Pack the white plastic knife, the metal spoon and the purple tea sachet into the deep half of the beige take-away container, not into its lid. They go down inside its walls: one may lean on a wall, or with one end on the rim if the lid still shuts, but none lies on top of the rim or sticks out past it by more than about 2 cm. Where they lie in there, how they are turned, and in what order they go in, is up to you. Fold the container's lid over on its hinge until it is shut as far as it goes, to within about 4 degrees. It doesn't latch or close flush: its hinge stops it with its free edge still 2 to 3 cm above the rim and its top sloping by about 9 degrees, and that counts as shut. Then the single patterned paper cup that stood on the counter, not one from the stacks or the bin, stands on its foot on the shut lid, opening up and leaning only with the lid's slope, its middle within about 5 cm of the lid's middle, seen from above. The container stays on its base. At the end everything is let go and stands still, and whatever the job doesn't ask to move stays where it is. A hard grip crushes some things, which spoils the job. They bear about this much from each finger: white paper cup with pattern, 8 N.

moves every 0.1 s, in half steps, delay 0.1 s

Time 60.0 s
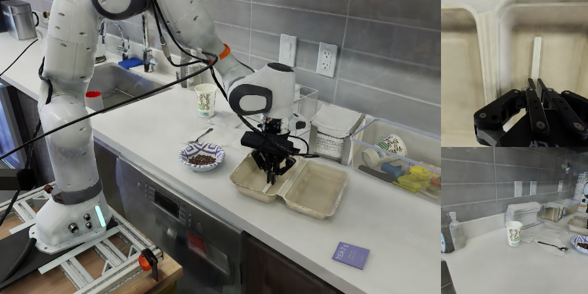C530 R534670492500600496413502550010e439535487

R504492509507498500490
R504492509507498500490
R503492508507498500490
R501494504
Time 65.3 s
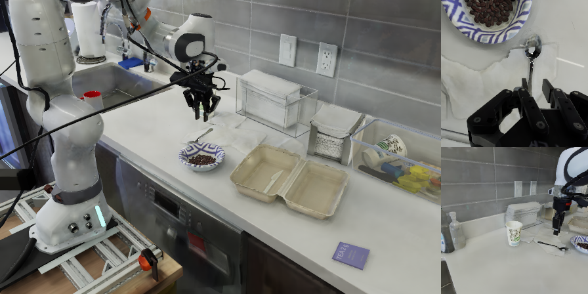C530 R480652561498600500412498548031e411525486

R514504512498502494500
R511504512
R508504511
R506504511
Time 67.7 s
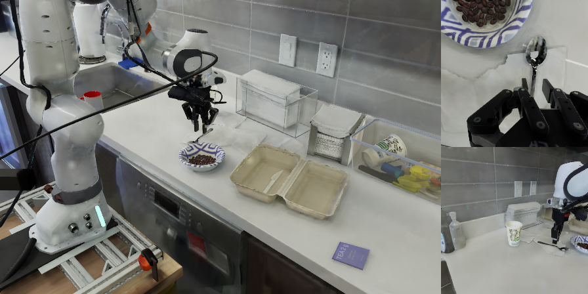C530 R478666561500600499413500548031e416527492

R494530502
R496516501
R496508501
R496504501
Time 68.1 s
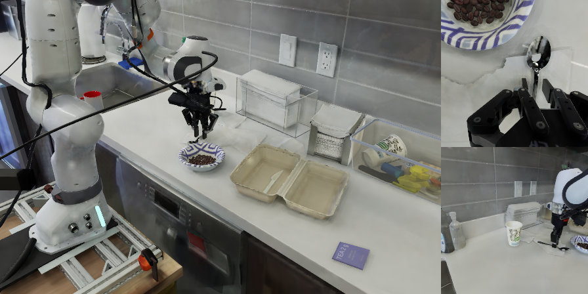C530 R478669561500600499412500548031e418528494

R494504499
R494504499
R494504499
R494504499
R496504501
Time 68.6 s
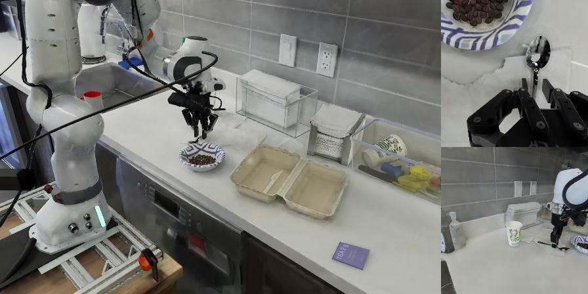C530 R478669561500600499413501549031e418528494

hold
hold
hold
hold
R502500499500500500470
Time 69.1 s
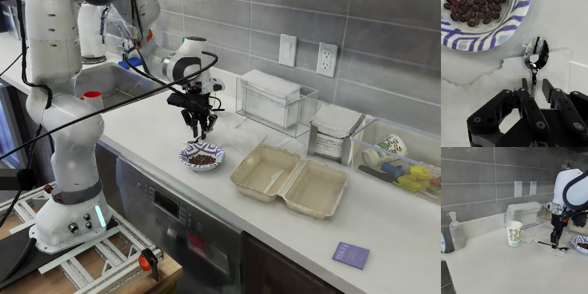C530 R478670561500600499413501549031e418528494

R502500499500500500470
R502500499500500500474
R502500499500500500484
R502500499500500500493
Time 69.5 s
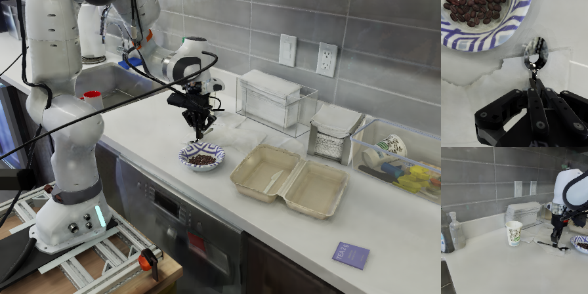C530 R478670561500600499413501549007e418528494

R502500499500500500494
R502500499500500500494
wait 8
R502482499
R502462499
R507422490
R513384480
R539380439
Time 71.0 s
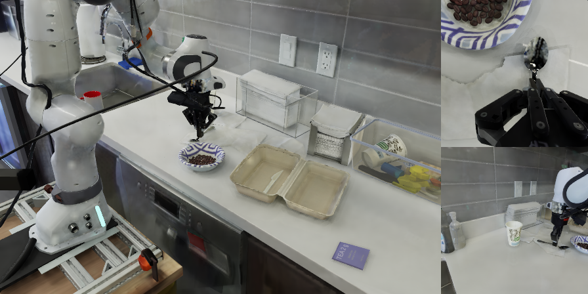C530 R478666561501600500413501549007e416528492

R561392400
R580426366
R587456351
R585478350500494503494
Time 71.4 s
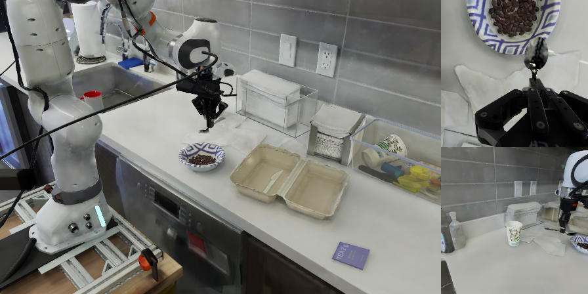C530 R492652545502600500414502551007e412525483

R581488353501494504494
R580490359501494504494
R582490362501494504494
R587488366501494504494
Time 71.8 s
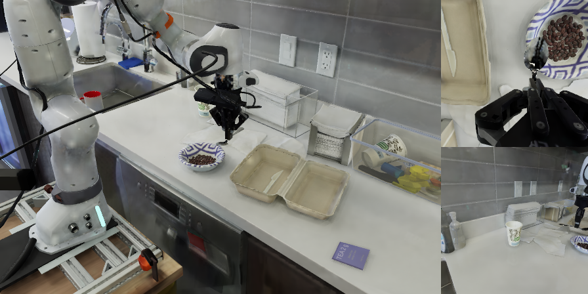C530 R506652522502600500414502551007e413525479

R594490368500494503494
R592500379499494506494
R590510389499494506494
R567538426500494507494
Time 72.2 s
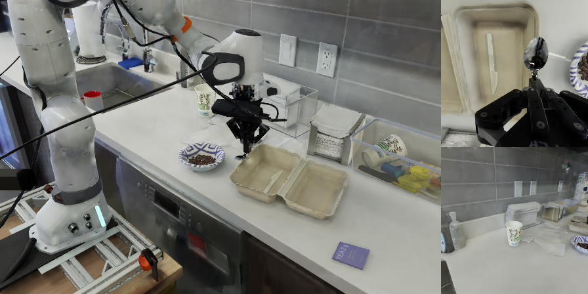C530 R519651500503600499414503551007e418526478

R546564458502496506494
R527580490502496506494
R519586509502496503494
R515572514504496502494
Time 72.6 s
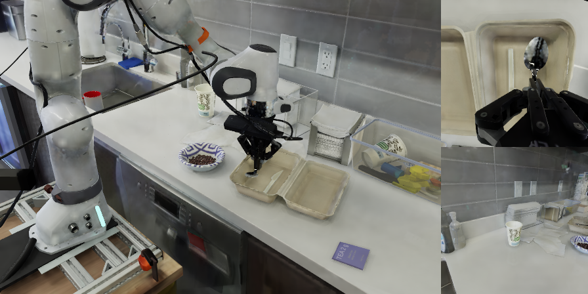C530 R523662493501600498414502550007e426529481

R512556516504496502494
R510530517506496501494
R510512517506496501494
R512498516506496498494
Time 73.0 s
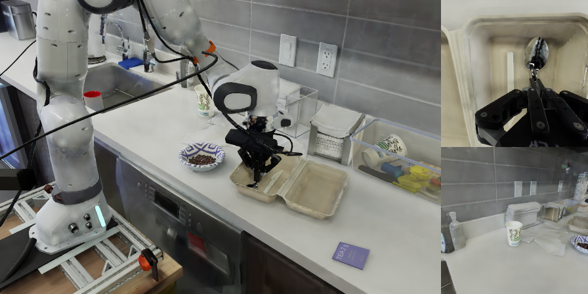C530 R524669493500600497413501550007e432531484

R510496517504496499494
R509496516506496501494
R507496517506498501494
R507498512
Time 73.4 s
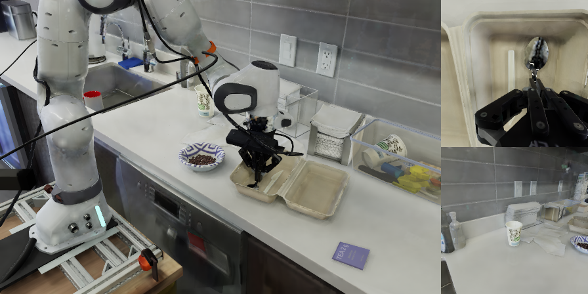C530 R525669494500600499413501549007e432531484

R503498508
hold
hold
hold
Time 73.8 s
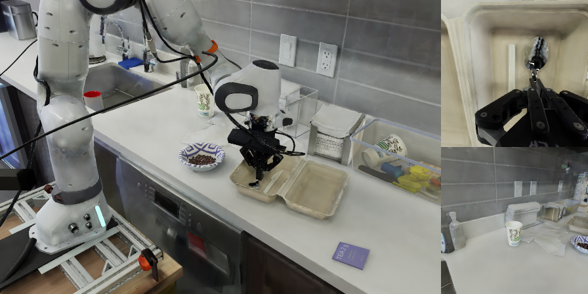C530 R525669495501600500413501549007e432531485

hold
hold
hold
hold
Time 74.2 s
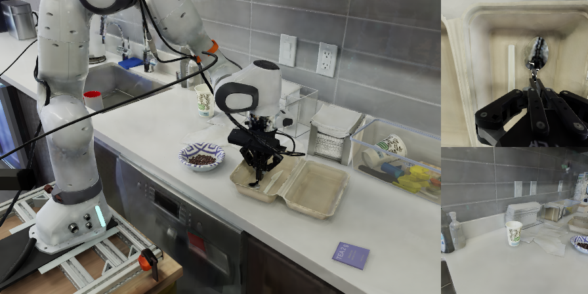C530 R525669495500600500413500549007e432531485

hold
hold
R500500500500500500516
R500500500500500500516
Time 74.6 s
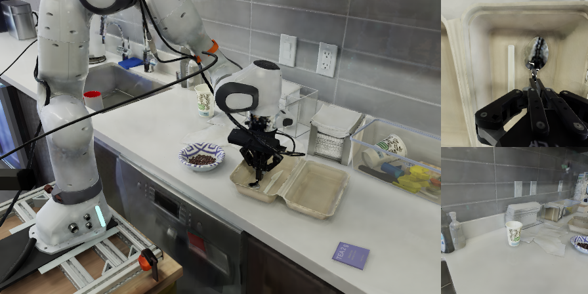C530 R525669495500600500413500549007e432531485

R500500500500500500515
R500500500500500500505
hold
hold
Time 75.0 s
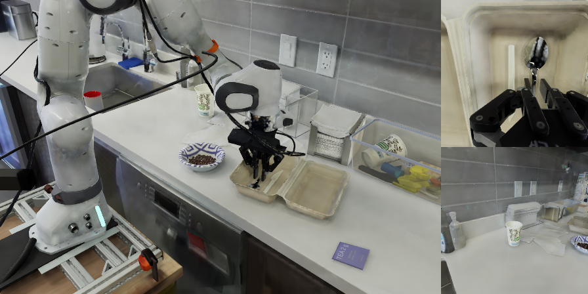C530 R525669495500600500413500549023e432531484

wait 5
R500478500
R500456500
R510418483500500500540
R518386464499500498540
R544402418498500497540
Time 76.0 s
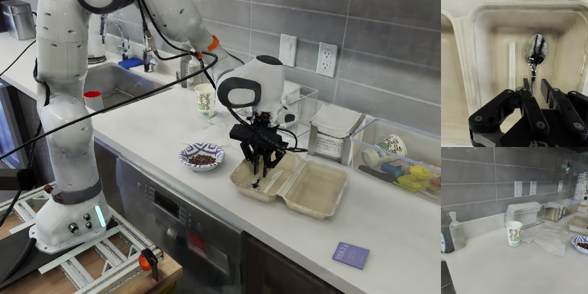C530 R527662495499600501413499549035e431531483

R565434380498502497540
R579474352496500498540
R588502343496500501535
R597518349497500502526
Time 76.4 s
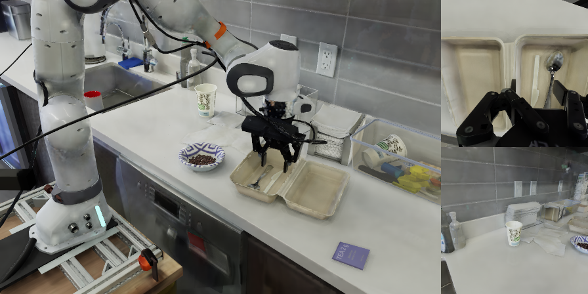C530 R536652476501600501413500550072e432531479

R606524354497500502517
R610524356497500502508
R613522357
R613520354
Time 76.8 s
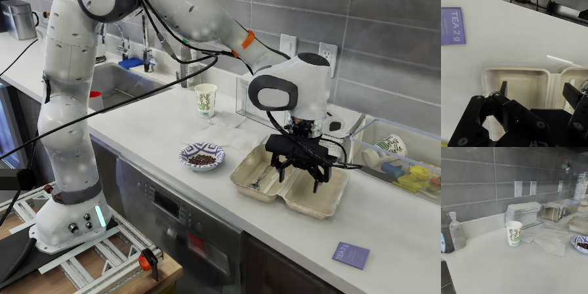C530 R550654454501600502414500550089e444537476

R615518353496500501500
R613518357
R611518364
R592518392
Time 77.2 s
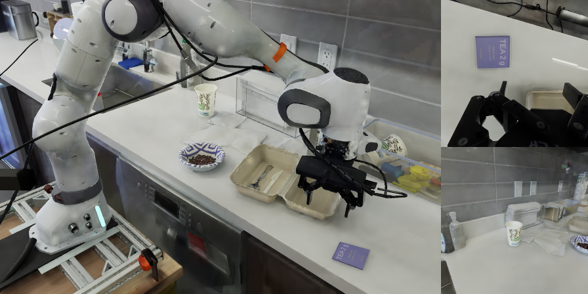C530 R563655432501600501414500551089e456548471

R579518419
R557514456
R539510481
R525506497
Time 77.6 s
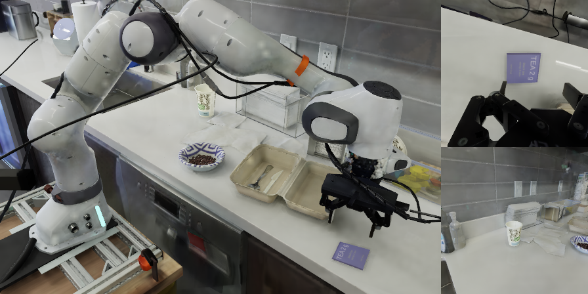C530 R571657422500600501414500551089e464557466

R516502501
R512500499
R509500498
R506502498
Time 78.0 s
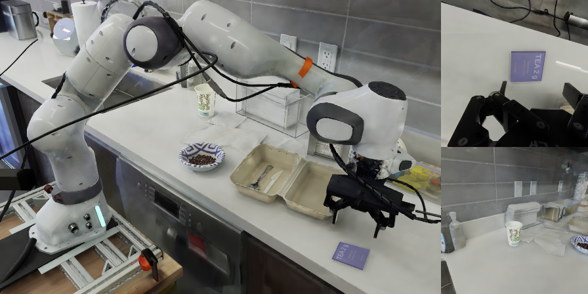C530 R572656423500600501413500550089e465558466

R503504498
R500504497
hold
hold
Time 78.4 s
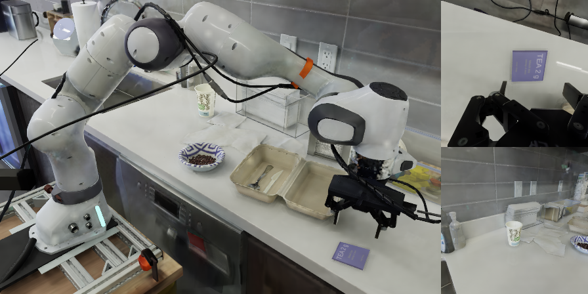C530 R573657422500600500413500550089e466559466

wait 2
R494514492
R489532488
R484558485
R483580483
R487582490
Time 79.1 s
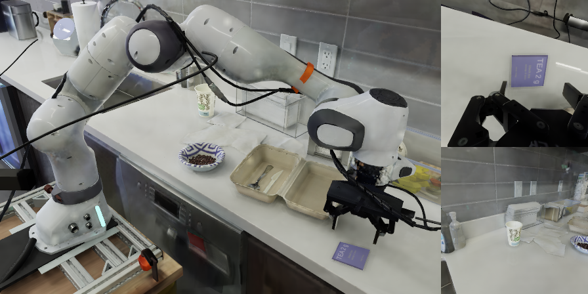C530 R571663420499600500414499551089e467561466

R493574498
R503554500
R510536503502494496500
R510518503501494494500
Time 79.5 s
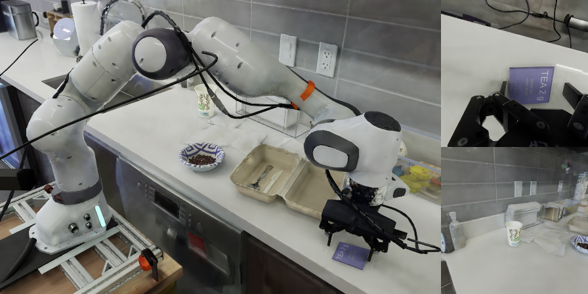C530 R570672419498600499415498552089e469564465

R511508502501494494500
R511502502501496494500
R510500503501496494500
R508502501502496496500
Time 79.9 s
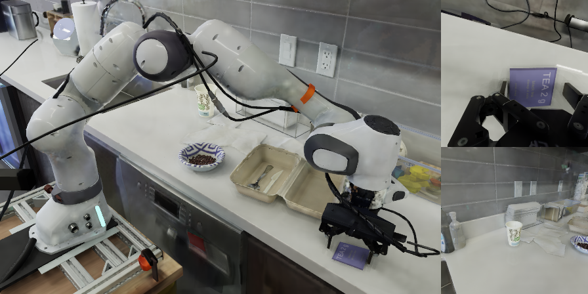C530 R570673419498600499414499551089e469565465

R507502502
R506502501
R504502502
hold
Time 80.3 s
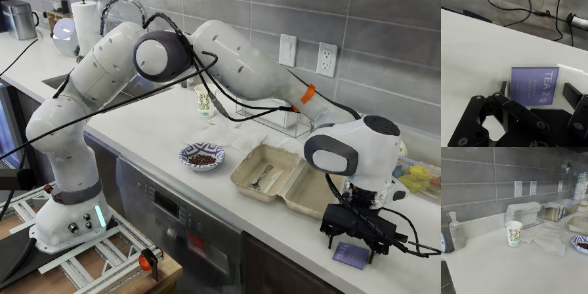C530 R571673419500600500413500550089e469565465

hold
hold
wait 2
R499504498500500500493
R499506498500500500493
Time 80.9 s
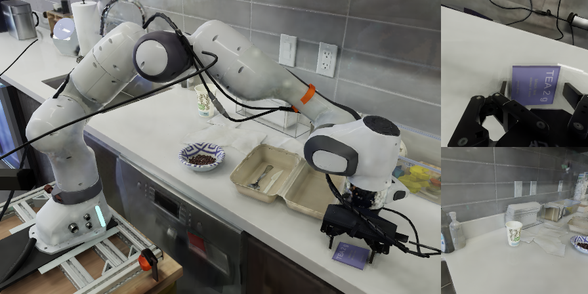C530 R572673420500600500413500550087e469565464

R499506498500500500486
R497506500500500500492
R498504501500500500494
R494506502
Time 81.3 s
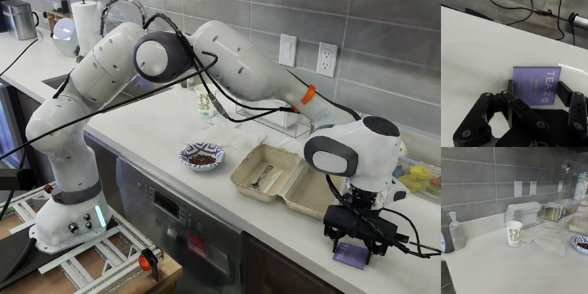C530 R572674419500600500413500550073e469565464

R494504502
R496504501
R496504501
R496504501
R496504501
R496504501
R496504501498500501460
R496504501498500501460
R496506501498500501460
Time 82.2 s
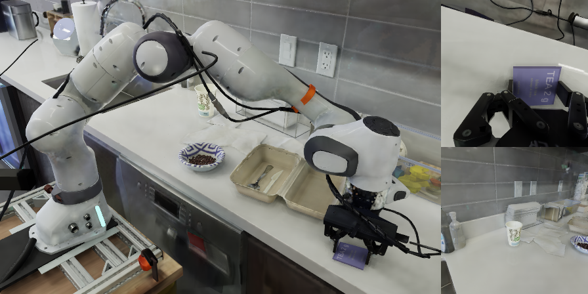C530 R572673419500600500413500550070e469565464

R496506501498500501460
R496506501498500501460
R496508501498500501460
R496508501
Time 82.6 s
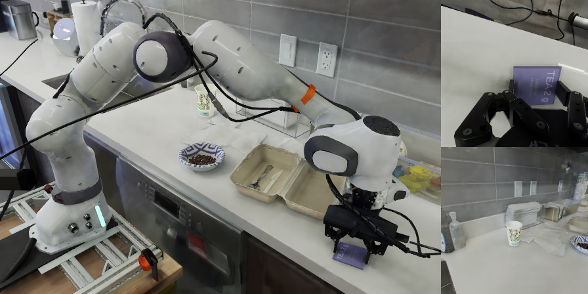C530 R572673419500600500413500550068e469564465

R496508501
R496508501
R496508501
R496508501
R496508501
R496508501
R496508501
R496488501
R496470501
R487440517
R481408534
R456404582
R432412623
R409430652
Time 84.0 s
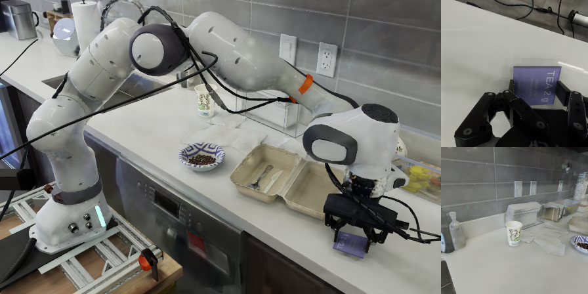C530 R571666428501600502412500548068e465558468

R398444662
R394450660496504501490
R394452653494504499490
R395452647494504499490
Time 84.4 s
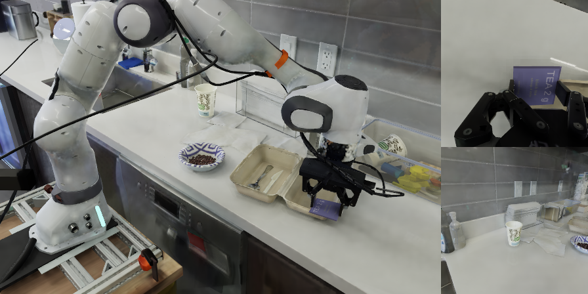C530 R560661454499600502412498547068e454546477

R398450645496504498490
R401450645496506498490
R405450645496506495490
R410452644496506495490
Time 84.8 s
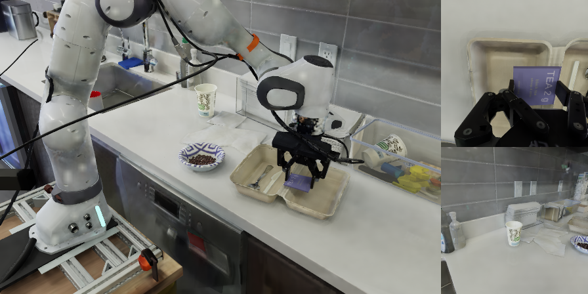C530 R547658479498600501412498547068e443537483

R413456641496504495490
R429484612496504495490
R445512583496506495490
R467540537496506495490
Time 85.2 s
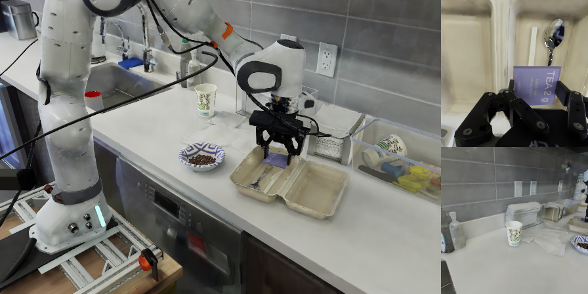C530 R535657501498600501411498546068e435533485

R486560505496506495490
R502554489496506495490
R509546488498506497490
R515524494498506497490
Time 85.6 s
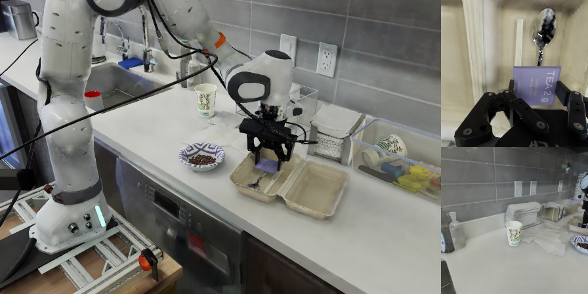C530 R532666502499600500412499547068e436533487

R518506497500506497490
R517494500500506497490
R517488500500504497490
R517486500
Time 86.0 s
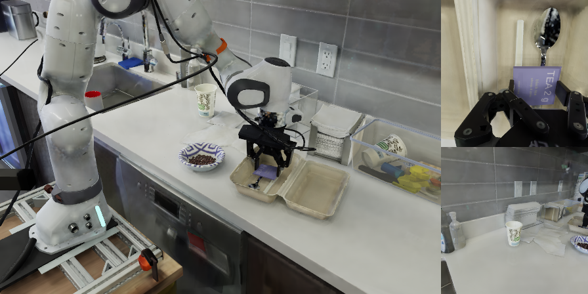C530 R532669501499600500412499547068e437535488

R517486500
R514486499
R512490499
R506494501
R502496499
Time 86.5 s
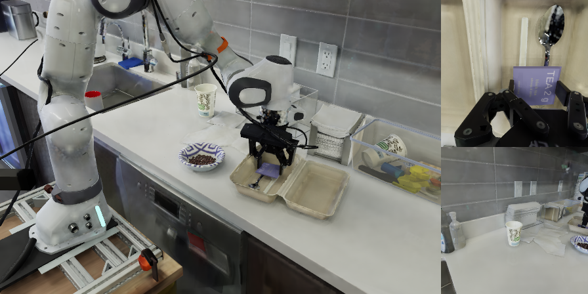C530 R534667501500600500412500548068e437535488

hold
hold
hold
R496500498
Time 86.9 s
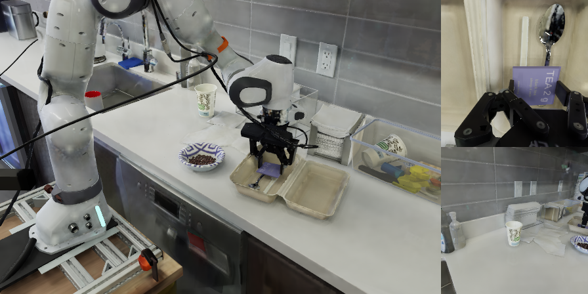C530 R534667501500600500413500549068e437535488

hold
hold
hold
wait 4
R500500500500500500514
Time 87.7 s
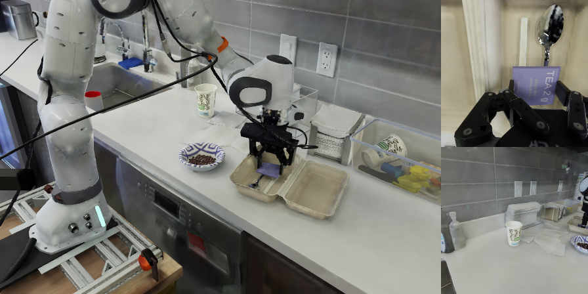C530 R534667501500600500413500549068e437535488

R500500500499500498511
R500500500499500498511
hold
hold
